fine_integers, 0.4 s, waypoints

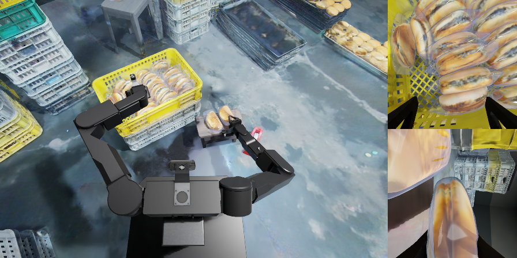R 551 -284 289, 89 37 -27, 25 10 96, 37. L 593 273 491, 45 29 -84, 38 -92 -11, 77. Camera -126 -44 1445, 46 0 -89, -1 -100 0
55083,-28403,28947,11612,17296,13065,3728,59322,27307,49062,-27781,-5064,-7663,7655

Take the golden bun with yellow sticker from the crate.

55215,-28324,28941,11599,17297,13072,3522,60635,36893,47717,-26490,-6631,-7926,6686
